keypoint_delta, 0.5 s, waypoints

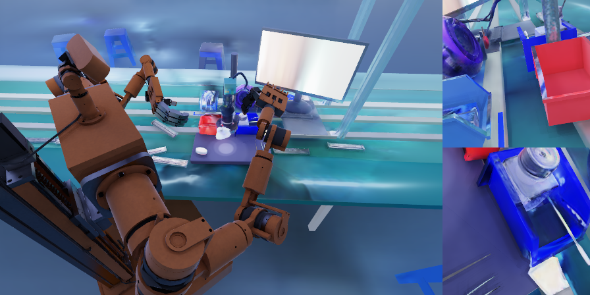R 144 649 855, -52 86 2, -81 -48 -34, 86, tips -132 -41 140, -189 -137 128, -167 -169 125, -142 -194 112. L -246 743 1032, 75 37 55, 66 -31 -68, 121, tips -131 38 143, -217 178 106, -191 209 105, -162 233 93. Camera 845, 0 72 69, 100 0 0

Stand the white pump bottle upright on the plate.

R516545479447480520478464528t500499500i509506502m509507503r508507503 L500500500500501500500501500t500500500i500500500m501500501r501499501
